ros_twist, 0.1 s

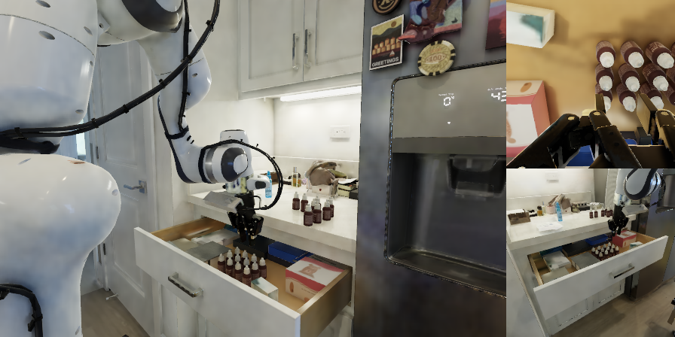R 561 -63 -44, 16 -6 -98, 39 92 1, 36. Camera -183 -369 278, 93 36 -12, 36 -93 0

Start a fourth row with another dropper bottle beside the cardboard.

twist: {linear: {x: 0.139, y: -0.053, z: 0.220}, angular: {x: 0.00, y: -0.08, z: 0.48}}
gripper: {position: 0.036}
